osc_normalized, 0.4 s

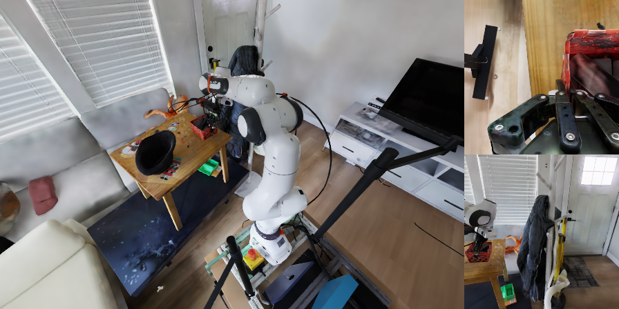R 578 -53 654, -8 36 -93, 98 19 -1, 6. Camera -175 331 1330, 55 -39 -73, -58 -81 0

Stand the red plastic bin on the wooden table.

[0.197, 0.193, -0.060, 0.004, 0.000, 0.026, 1.00]
